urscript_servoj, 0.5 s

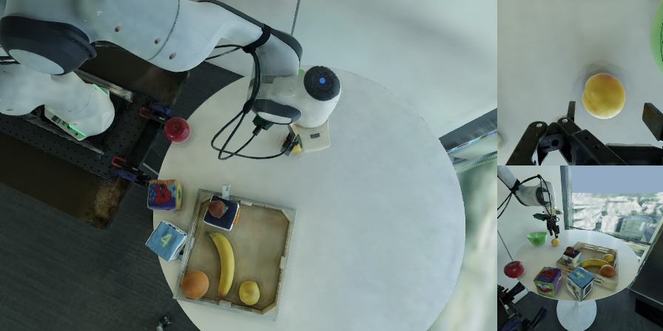R joints 11 28 3 -106 -2 134 24, 624 150 78, -1 0 -100, 16 99 0, 77. Camera 610 -154 977, -8 19 -98, 92 40 0
servoj([0.1863, 0.4852, 0.0561, -1.8482, -0.0318, 2.3302, 0.4205])
rq_move(34)

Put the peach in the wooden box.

servoj([0.1887, 0.5591, 0.0520, -1.8393, -0.0370, 2.3971, 0.4232])
rq_move(35)
